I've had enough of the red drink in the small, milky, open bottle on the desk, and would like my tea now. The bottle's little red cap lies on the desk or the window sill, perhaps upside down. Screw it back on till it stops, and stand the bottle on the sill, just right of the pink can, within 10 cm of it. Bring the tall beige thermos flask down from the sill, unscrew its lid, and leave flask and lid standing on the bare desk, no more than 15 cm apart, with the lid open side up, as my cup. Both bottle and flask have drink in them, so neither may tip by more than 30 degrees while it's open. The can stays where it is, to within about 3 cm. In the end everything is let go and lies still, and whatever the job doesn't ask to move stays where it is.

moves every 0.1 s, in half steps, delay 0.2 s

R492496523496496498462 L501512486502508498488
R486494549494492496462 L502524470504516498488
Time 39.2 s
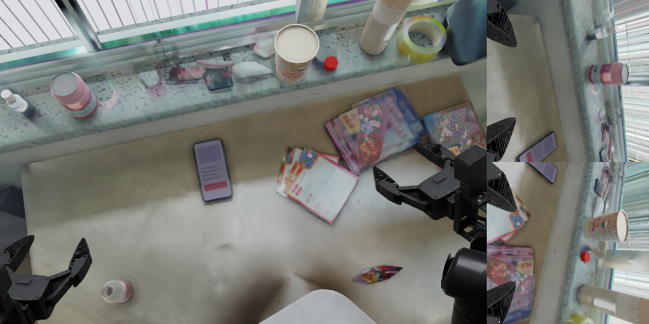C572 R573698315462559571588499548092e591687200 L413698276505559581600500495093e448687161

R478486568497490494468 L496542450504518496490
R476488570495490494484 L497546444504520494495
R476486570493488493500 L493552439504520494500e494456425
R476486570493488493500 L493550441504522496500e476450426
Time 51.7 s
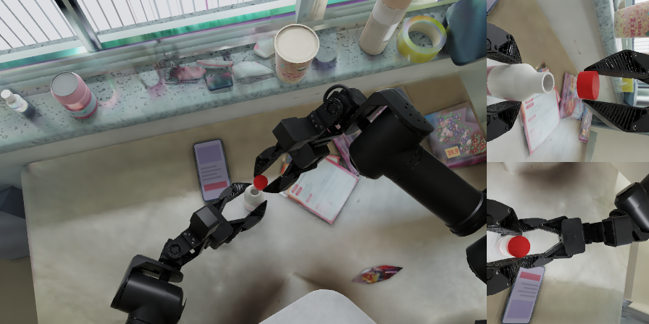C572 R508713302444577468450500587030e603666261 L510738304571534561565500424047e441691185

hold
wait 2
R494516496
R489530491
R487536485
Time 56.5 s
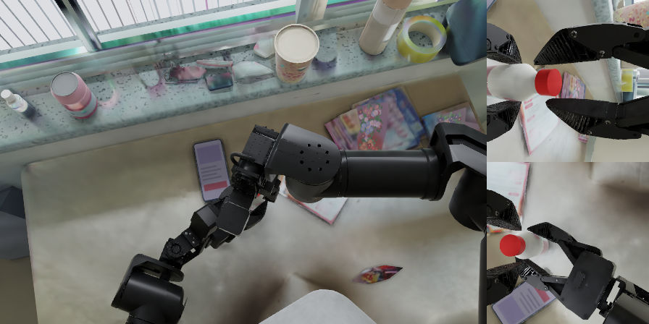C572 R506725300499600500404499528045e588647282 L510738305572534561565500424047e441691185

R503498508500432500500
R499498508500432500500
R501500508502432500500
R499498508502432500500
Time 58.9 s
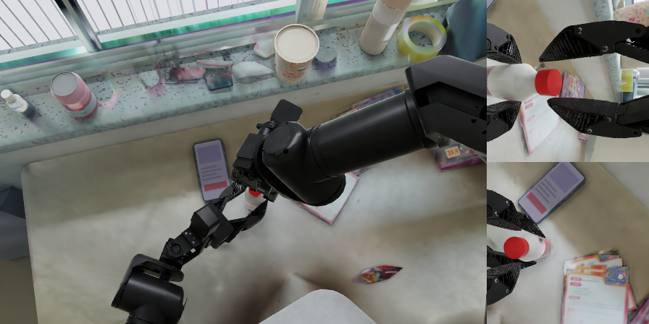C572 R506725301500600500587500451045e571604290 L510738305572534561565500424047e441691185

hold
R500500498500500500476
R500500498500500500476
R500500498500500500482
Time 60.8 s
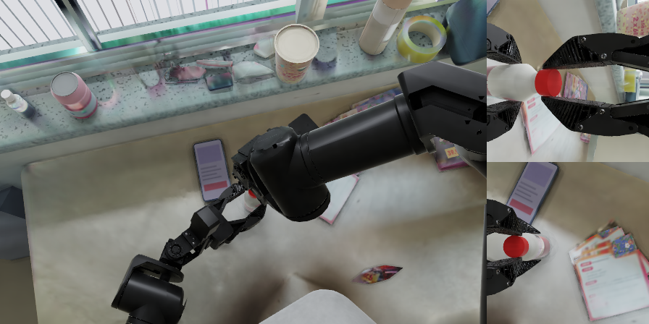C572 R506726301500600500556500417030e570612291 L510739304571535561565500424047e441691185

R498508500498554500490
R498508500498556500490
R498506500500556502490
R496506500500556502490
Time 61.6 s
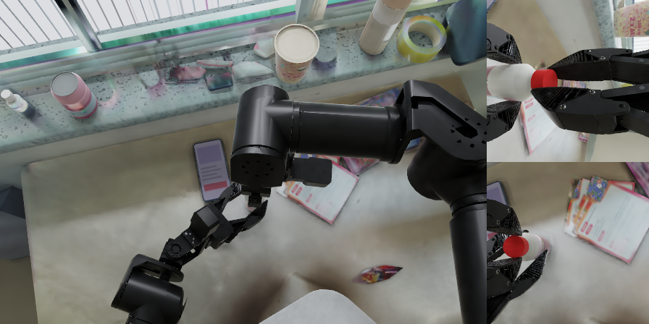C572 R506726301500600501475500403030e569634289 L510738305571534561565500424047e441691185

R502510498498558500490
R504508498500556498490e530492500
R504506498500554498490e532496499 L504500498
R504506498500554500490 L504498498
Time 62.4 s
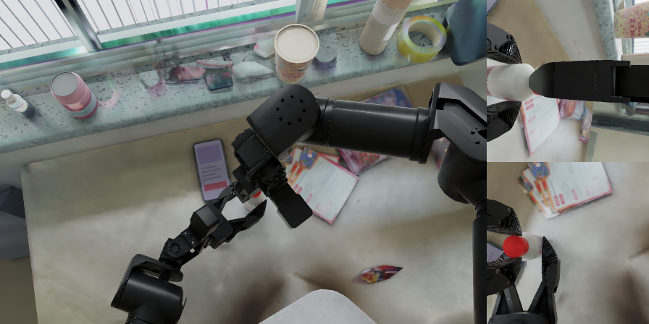C572 R506727301500600500412500452030e580636288 L510739305571535561565500424047e441691185

R502504498498510500490
R500504500
R498504500
R498504500
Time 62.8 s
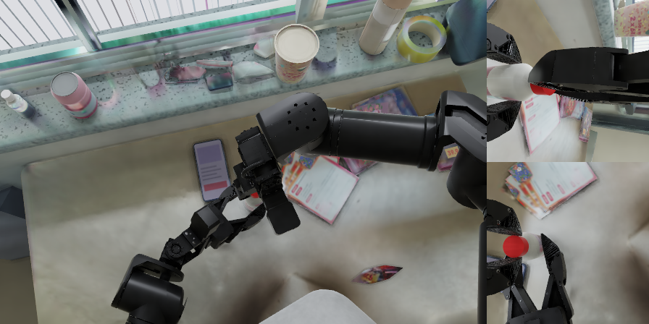C572 R507727301500600500408500460029e583638287 L510738304572534561565500424047e441691185

R498504500
R498504500
R498506500
R498506500
R498506500
R500506500
R500506500
R500506500
R500504498500524500490
R500504498500550500490
R500506496500558500490
R500506494498556500490
R501504492498558502490 Le484496505
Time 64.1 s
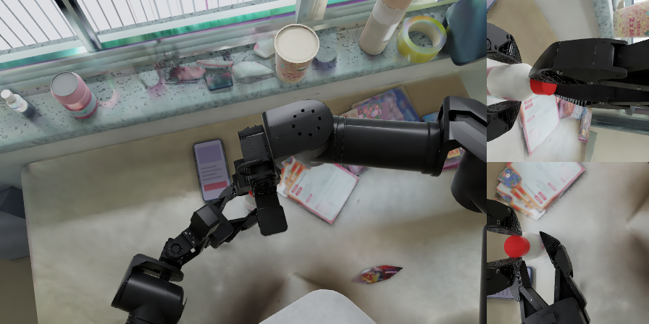C572 R506727302501600501400501493030e586641285 L510738305572534561565500424047e440691185

R499504492498558502490 Le482496505
R497504492498556502490 L496504500
R495504492500556502490e497536484 L496504500
R495504490500556502490e491536485 L496504500
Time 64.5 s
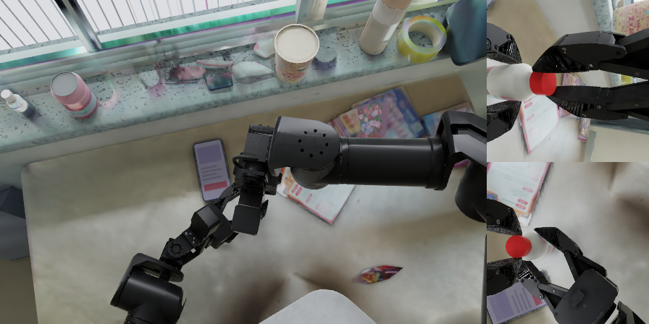C572 R507727302501600500405501531030e588645283 L510738305572534561565500424047e439691186

R493504487498556502490 L498504500
R493502489498556502490
R491502491498556502490 L496504500
R491502491498554502490 L498504498
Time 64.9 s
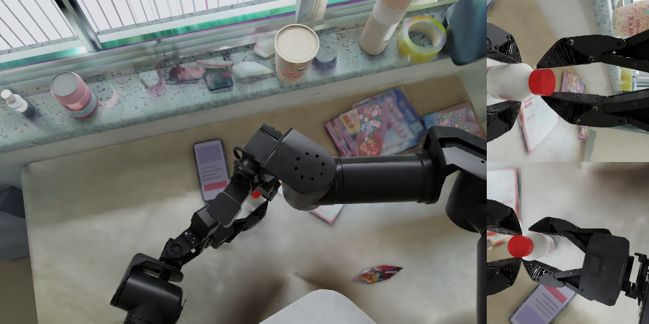C572 R508727302501600501427500568029e586650281 L510738305572534561565500424047e439690186

R491500491500554502490 L498504498e486496505
R489500493500532502523 Le486496505
R489500493500506502524e487490507 L502504498
R491496493500498502519e495482510 L502504496
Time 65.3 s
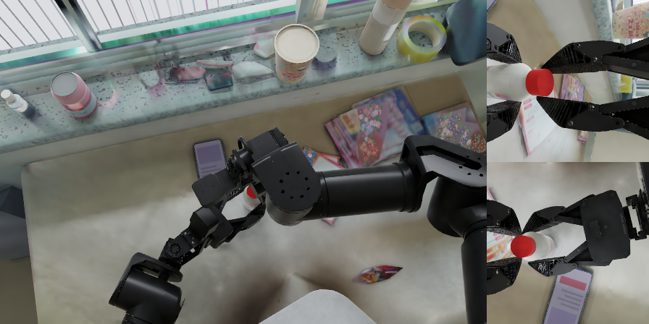C572 R507727302501600501455500589031e581653280 L510738305571534561565500424047e437690186

R498492502500500500508 L496504500
R500474502 L496504500
R500458500 L496504500
R508452505500502506500
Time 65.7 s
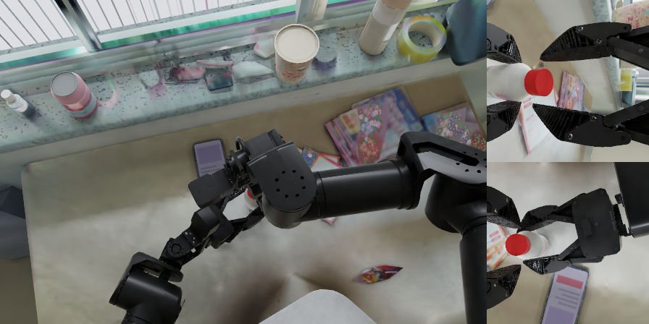C572 R506725301500600499455501589051e581651282 L510738304572534561565500424047e437690186

R517458507497504512500
R527460514495508518500 L485486509500490500490
R531464515494510522500e576494480 L472472518500480500490
R533472517494510522500e574496476 L462456523502474498490
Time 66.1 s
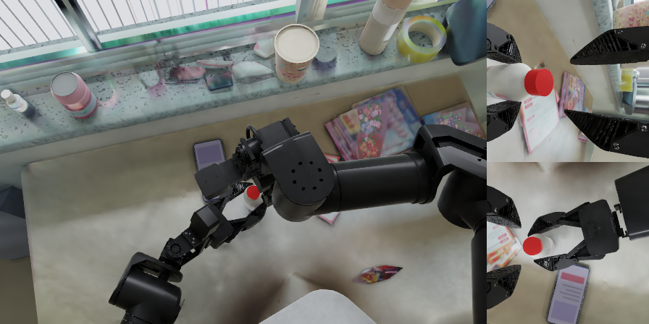C572 R509716302493600497457500590051e588648281 L509738305570534563567500426047e437690185

R529476518494508520500 L456450524500470498490
R521486514495508516500 L466456519500476498490
R521486514495508516500 L468454519502476498490
R523484512495508518500 L458454525500470498490e509500485
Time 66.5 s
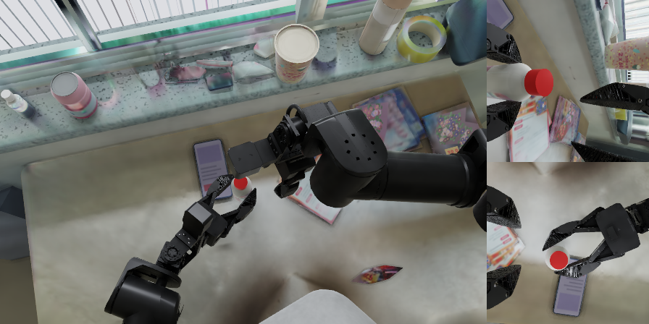C572 R516711305478597493463498593051e602649276 L500728311555534576581500441047e439690181

R525486514497508514500 L466456521500476498490e505500492
R523486514495506514500 L466454521502476500490
R523484514495508518500 L458452525500470500490
R527488518495510516500 L466454521502476498490
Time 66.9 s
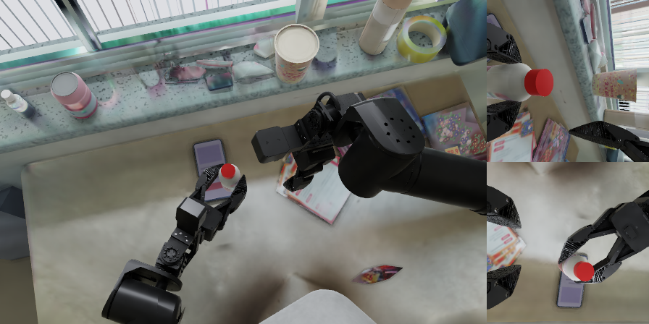C572 R520708307467594491467497594051e610649270 L491720316539535585591500459047e442691179

R527488516495508514500 L464452523502476498490
R527486518495508516500 L456454524500470500490e515504513
R527488516495508514500 L464454521502474498490e505502516
R527488516495510514500 L468452523502478500490
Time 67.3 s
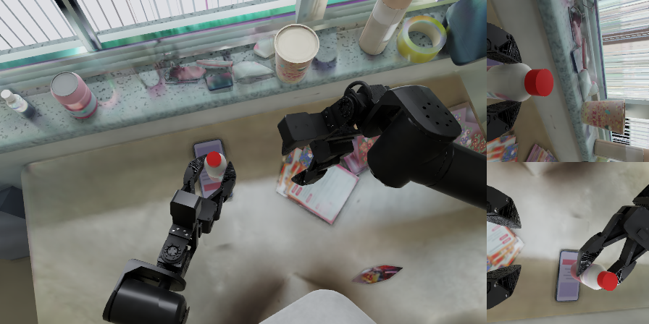C572 R524705310457590489471498596051e616649265 L484713320523535591597500476047e446691179

R527486516495510518500 L460452525500472500490
R527488518495508514500 L466448525502476498490
R525490516495508512500 L466454523502478498490e507502533
R519490512497506512500 L464460521502476500490e497502536
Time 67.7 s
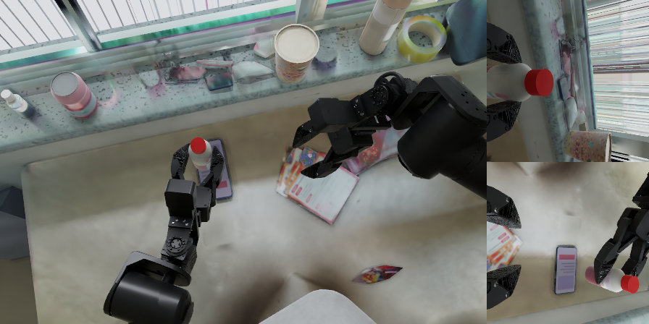C572 R529702313448585489476498597051e621648260 L477704324507535594600500492047e450692184

R521492514497506510500 L470460522502480502490
R517494509497506508500 L481470516500486500490
R511498507498504504500 L491478509502492498490
R508500505498502504500 L489482507502492498490e476498518
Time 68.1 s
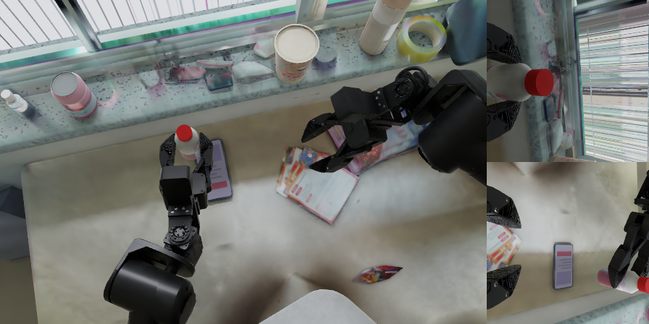C572 R532700315441580489480499598051e624647258 L470698328493535593600500507047e451693190

R506498504 L485484507500490500490e468496521
R507498507500502504500 L483484511502492502490
R508496505500502504500 L491488507
R508498505498504504500 L494492505500496500490
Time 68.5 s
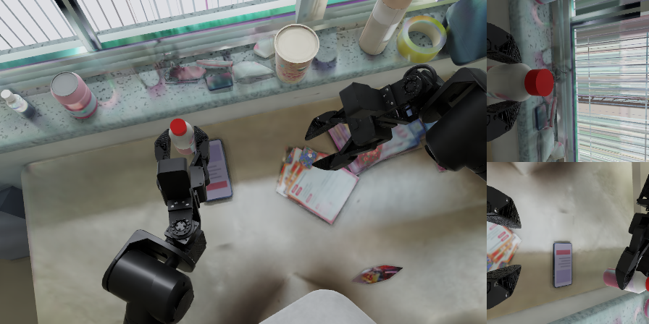C572 R533700315439578488480499598051e625647256 L468695329488534593599500513047e449692193

R506498504 L492490505500494500490e478496518
R506500504 L494488505500494500490e470494520
R506498504500502502500 L489490507502496502490
R504498502 L494492505502496500490
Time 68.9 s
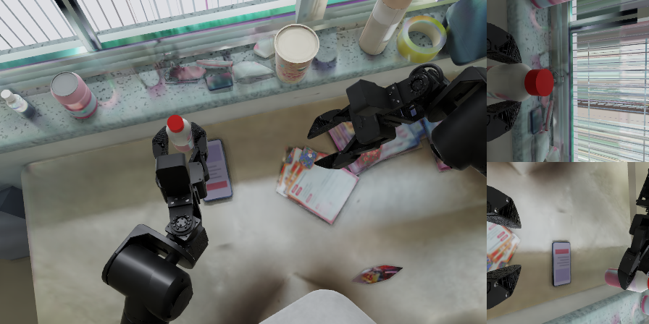C572 R534699316438577488481500598051e626646256 L466693330484534593599500517047e448692196

R504500502 L496498502
Le487498507
Re496510498 Le485496507
Re496510498
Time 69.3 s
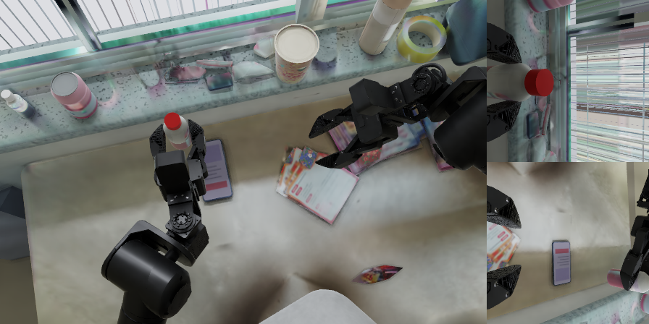C572 R535699316437577489482500598051e626647255 L466693330483534592598499518047e446692197

hold
hold
hold
hold
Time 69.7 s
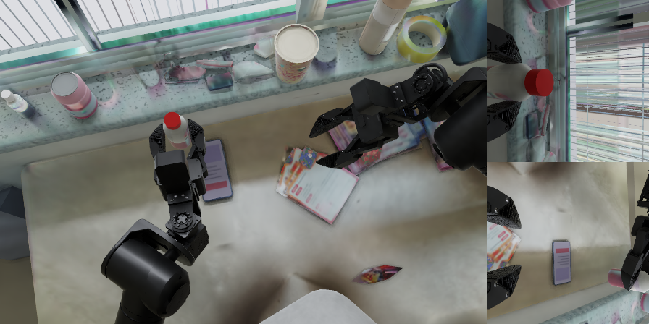C572 R535699316437577489482500598051e626647255 L465692330483534593598500518047e445691197

hold
hold
hold
hold
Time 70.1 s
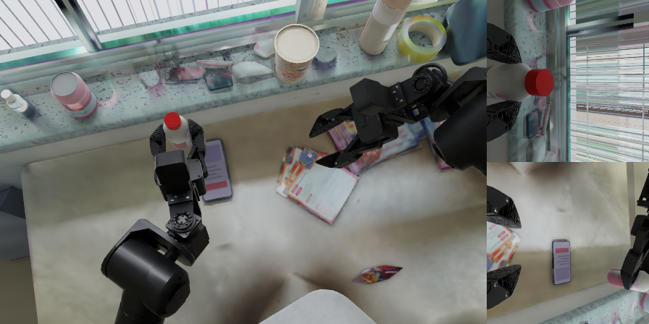C572 R535699316437577489482500598051e626647255 L466693330483534593598499518047e445691198

R515494513502508506532 L477498512498496500490
R528488526503514510532 L456498524498492500490
R549486540505522512525 L439494535498488500490
R555484545507526515510 L439496535498486500490e479488538
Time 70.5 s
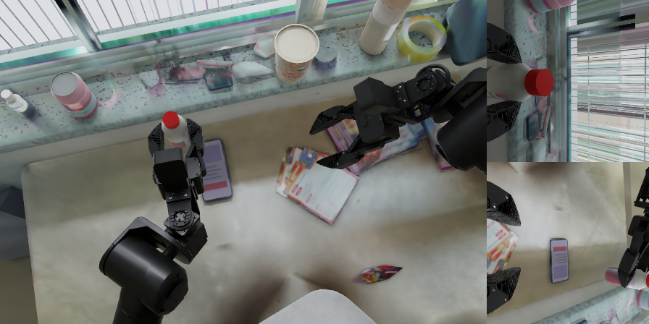C572 R538697319432573494489497599078e629646251 L460693333480535591598500522047e443691201

R560486547507528515500 L437494537498486500490e473486540
R560486545507526515500 L435496537498488502490
R560486545505526514500 L435496537498488502490
R560486545505526514500e517492467 L435498535498486500490
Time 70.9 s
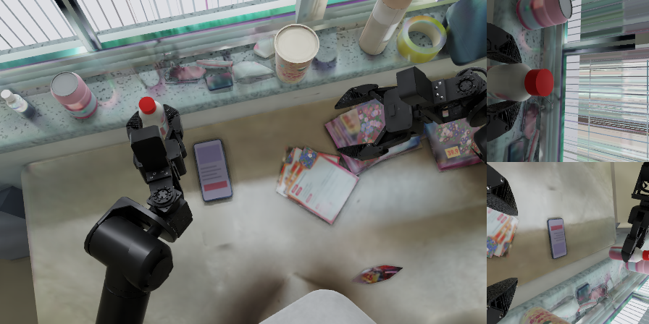C572 R547693328425565509505492600084e634642245 L449692340473536589596500529047e441689207

R559484545507526515500e513500467 L439496535498486500490
R557484545507528517500 L439496535498486500490e475480540
R557484543507526517500 L441504533498488500490e469478536
R557486543505526516500 L439514533498490502490
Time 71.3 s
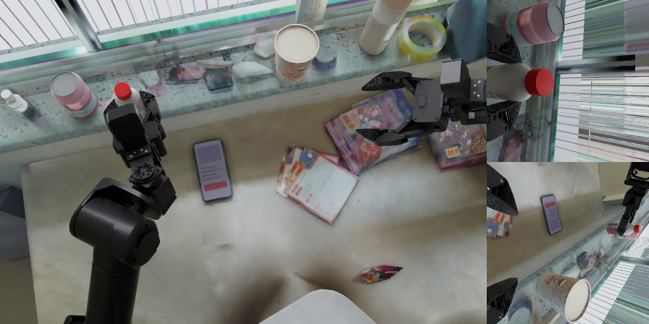C572 R557689337421555526524489596084e637641239 L437692347464538585592500538047e440687213

R557484545505526516500 L464530519498494500490
R557482545507526517500 L483534509
R556480547509528517500 L498524500498500500522
R556480547507528517500 L500512496498500500522e480492500
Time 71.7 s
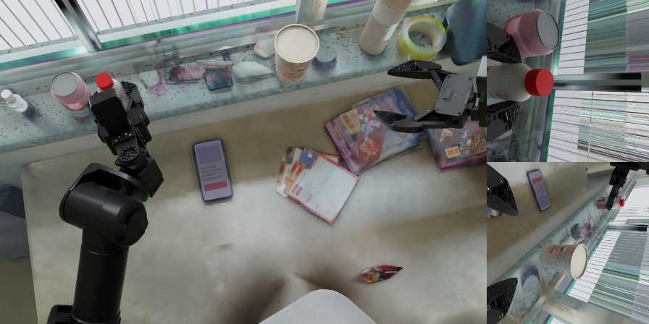C572 R568685346421545543542489590084e637644234 L429696351460538583590501543047e436684217

R555480545507526517500 L500500496500500500518e476490502
R555478545508526519500e483542487 L500498498500500502507
R554480547506526519500e479544490 L509486483
R554478551506528519500 L517470469
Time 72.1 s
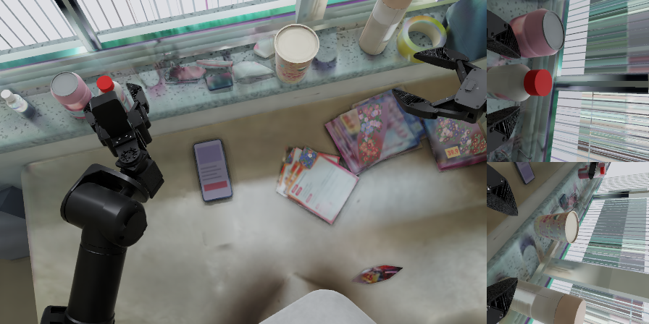C572 R579681355426533559560491580084e635650231 L429697351460538583590501543068e434684216

R540478551509526517500 L519460459
R523488542507520513500 L519462459e489502487
R513492533505516510500 L517466465e487498489
R510492527505512510500 L512474473
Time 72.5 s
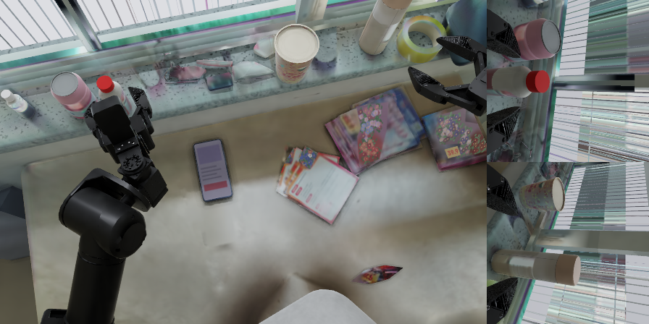C572 R587678365435521573574495567084e631658230 L433688343460539583590500543068e433684214

R502496526503510508500 L512482477
R496500524502510506500 L508486481
R492500519502508506500 L507490485
R493500515502506504500 L505492486
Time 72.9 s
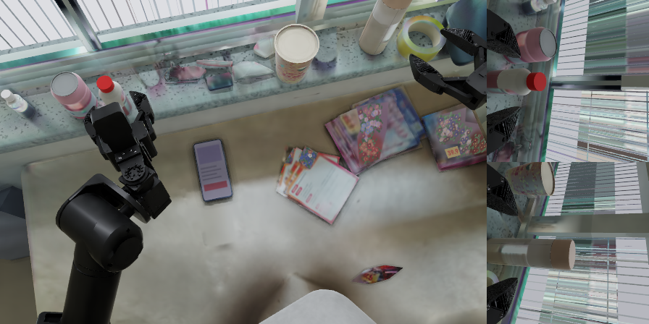C572 R588677369440516578579497561084e628661232 L435684339460538583590501543068e432684213

R495500514502506504500 L507494489
R497500512 L505494490e488496501
R495502512502504502500 L507496493e486494501
R499500512502504502500 L503492492
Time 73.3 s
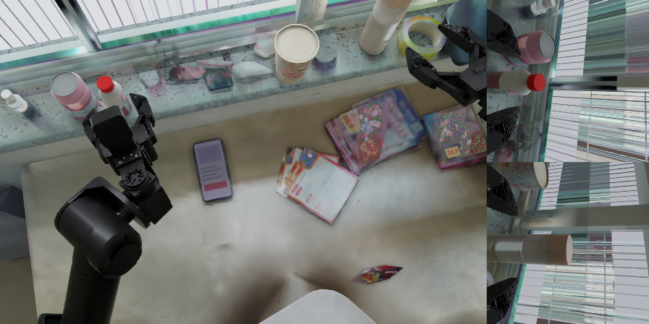C572 R587677372443514581581499558084e626663233 L436682337460539583590501543068e431684213

R497502510502504504500 L505494492
R499500508 L502498494
R498502504
L500504498
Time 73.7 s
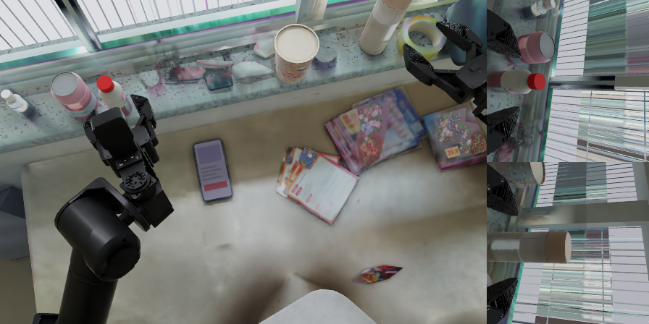C572 R586677373444512582582500557084e625664233 L437681336460538583590501543068e430684213

L500504498
L500504498
hold
hold
hold
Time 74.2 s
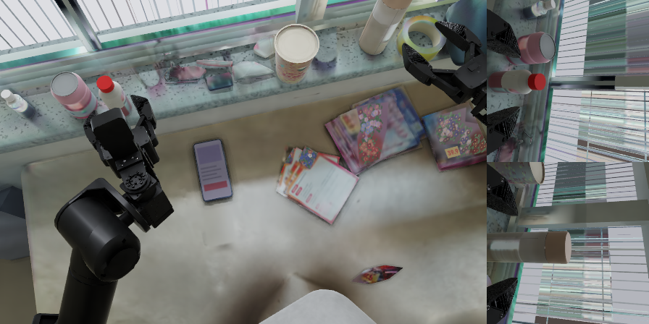C572 R586677374444512582583500556084e625665234 L436681336460538583590501543068e430684212

hold
R488502519 L504500496501502508519
R477506536 L506500495505504514519
R468506548 L515502491508510525515
R466508549 L517502487509512533506
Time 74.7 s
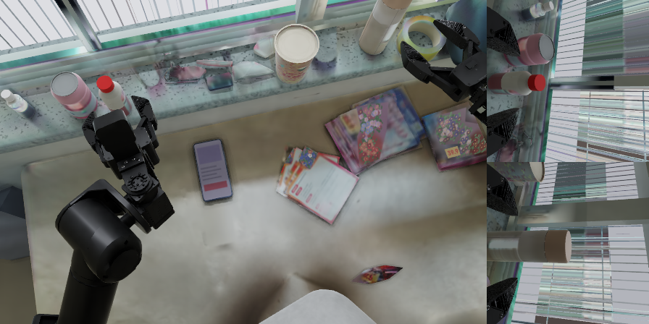C572 R584678377444512582583500556084e623665237 L437681335459535584590505542081e428683211

R466506551 L523506484509514535500
R466506549 L525506484509514535500
R468502544 L523506484509512535500
R471500538 L523506486511514537500
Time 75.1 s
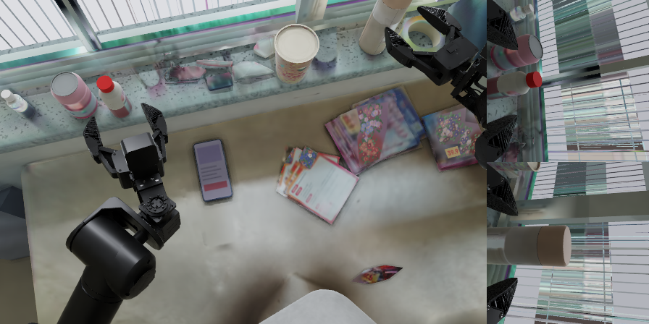C572 R578680387445512582583500556084e617667246 L439680333459518589590524537087e422682206

R484498521500500500466 L523508486511514537500
R493498507500500500466 L521512484509512537500e478488480
R499480490500500500471 L523508486509512535500e479490484
R498462478500500500487 L521510484509514535500
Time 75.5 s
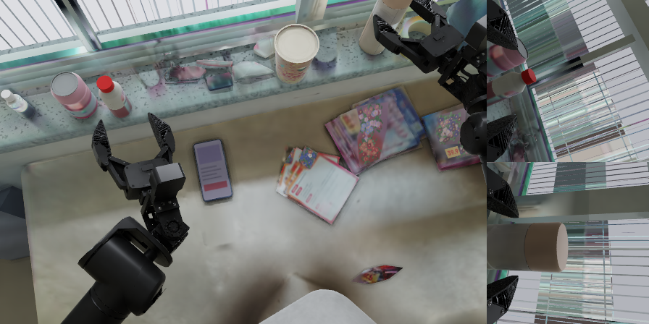C572 R574680392444512582583500556062e614667251 L443679330464499593584544533087e416679202

R496464455502498500487 L519508486509514537500
R493476441502500500487 L519506486509512537500
R488496431500498500490e519516437 L521504488511512535500
R486496429e515516437 L521506488511512535500
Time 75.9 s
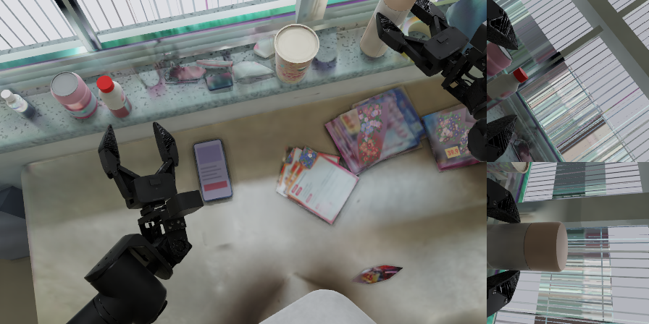C572 R573676384445512582583501556063e617667244 L447680327474484595573562530087e411676200

R481492434502494500490 L517506487509512537500
R475496436502490500490 L519506486509512537500
R469496437502486500490 L517504487511512537500e486488495
R465494439502484500490 L519506488511512537500
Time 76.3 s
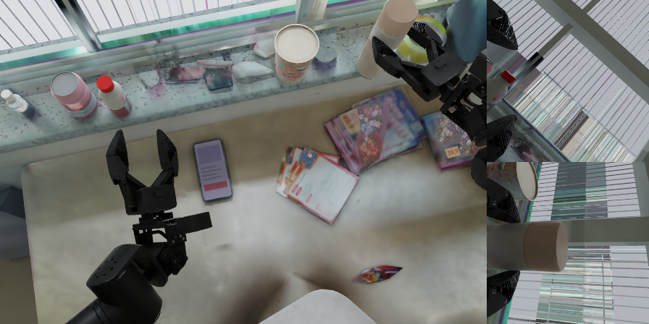C572 R569677371441512580581501559063e621669234 L451680324488471595557576531087e407673200

R460494445502480498490 L515510485511510537500
R456494446502476500490 L519508486511512537500
R456496448502476500490e501502488 L517506487511510535500
R454498450500476500490e499504490 L517506487513510535500
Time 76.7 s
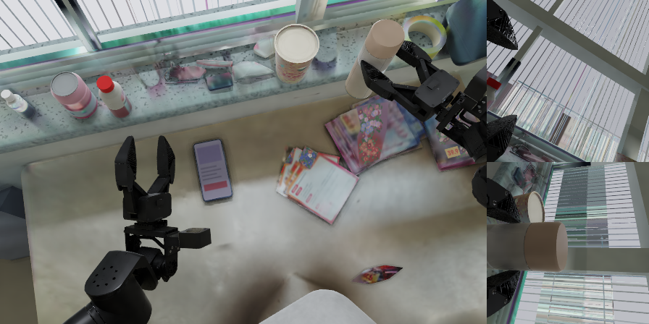C572 R560678359431512571571500570063e623668228 L455680321505461592539586534087e405670200

R452498452500478500490 L519506488515510537500
R450500454502480500490 L517508487515508537500
R446506451502478500490 L517508487515506535500
R446508453502478500490 L517508487515506535500
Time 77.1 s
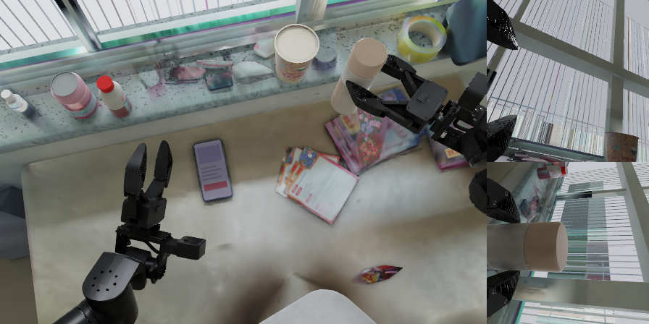C572 R549679348419513558558500581063e623669227 L460681317524454586516589543087e403668201

R445508455502480500490 L517508487517506536500
R445506457502480500490 L517508487517506534500
R443508459500482500490 L519510488517506534500
R443510461500482502490 L519508488519506534500
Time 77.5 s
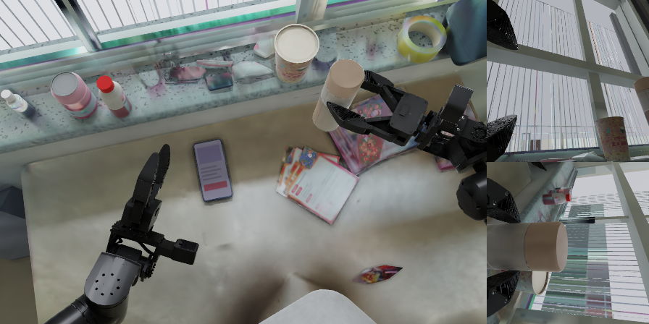C572 R540682340413513547547500588063e622669227 L463682315537452579499585552087e402667203

R441512461502482502490e478520504 L519508488521504534500e506506504
R443514463502484502490e476522504 L521510488521504534500e508506505
R443514465502486502490 L519512490519502532500
R443514465502484500490 L519512490519504532500
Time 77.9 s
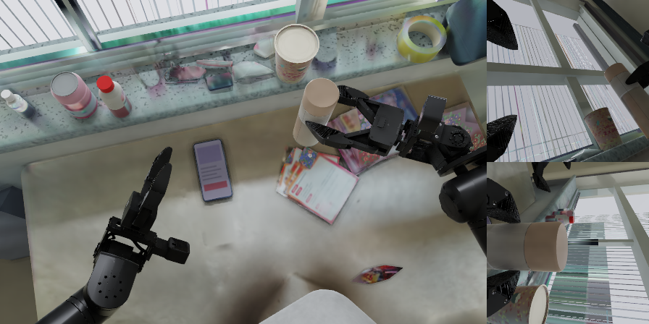C572 R529686332408513536537500593063e619672228 L468683311552451570481573565087e403667204

R443514465500484500490 L521510490521504532500
R443514467500484502490 L521510490523504532500
R443514465502484502490 L521512488521504532500
R443516465502486502490 L521512490521504532500
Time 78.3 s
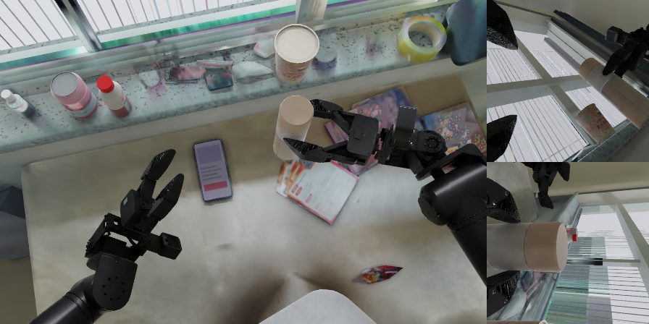C572 R518690325404513526527500596063e616675229 L472685308565454561468556576087e404667207

R443514465500486502490 L521512490521502532500
R443516463500484502490 L521510490523502532500
R443514465502484500490e465522509 L519510490521504532500
R444514467500484500490e463522507 L519510492521504532500
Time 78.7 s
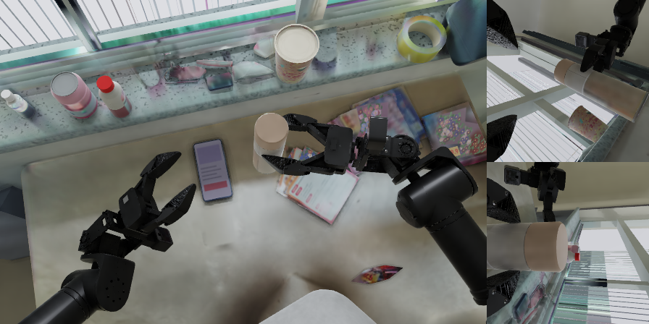C572 R506695318402513516517500599063e611678231 L477687305576461552459534585087e404666209

R465504481500492502490 L508506495512502519500
R471504484500494502490 L506506497511500517500
R467508481502492502490 L511508493514502519500
R464508477502490502490 L508506495512502519500
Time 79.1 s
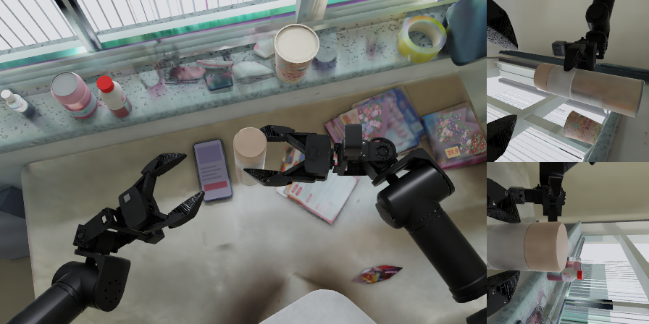C572 R498698313401513509510500600063e605681233 L480689303583469546457517589087e403665211

R479502488500494502490 L504504500507500513500
R483498491500494502490 L502500498505500508500
R483498491 L502502498505500506500
R483500489502496500490 L502502498505502506500
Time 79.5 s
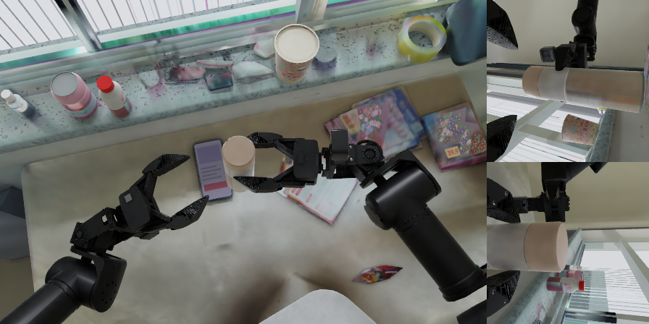C572 R493700310401513504504501600063e603682234 L482690302586474544456507590087e403664211

R487500491502496500490 L502504500503500506500
R488496495
R488496495500496502490 L502502498502500504500
R490496495 L502502500504502504500
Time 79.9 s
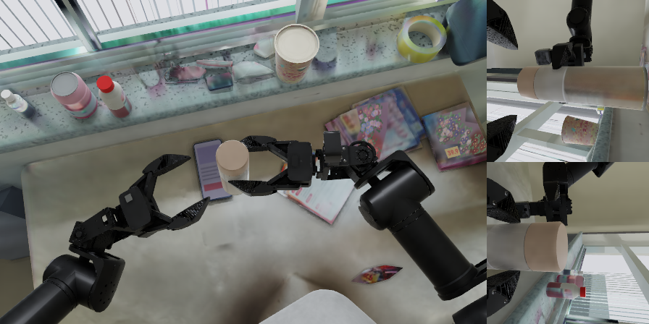C572 R490701308401513502502500600063e601683235 L482690302587476543457503590087e402663212

R490498495 L502500500504502504500
R491498493502498502490
R494496496
R498494500
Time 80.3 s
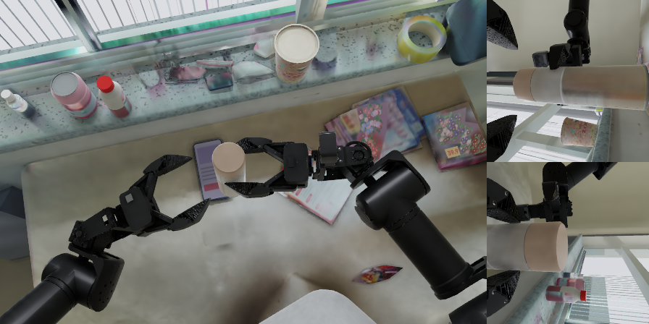C572 R488702307401512501501500600063e600683235 L483690302588477542457501590087e402663212

R498494502
R498494500
R498494498
R500492500
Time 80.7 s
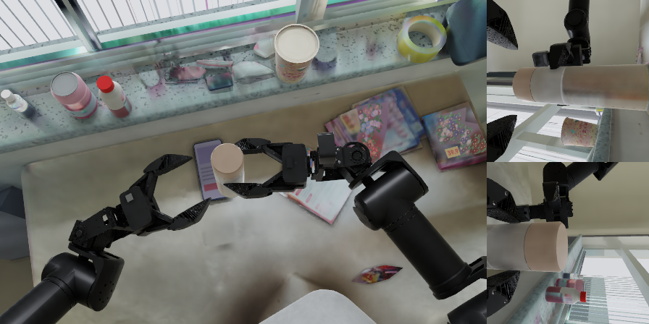C572 R488702307401512500500500600063e600683235 L483690302588477542457501590087e402663212

R500494500
R500496500
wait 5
L519494512
L538486523
L554476529
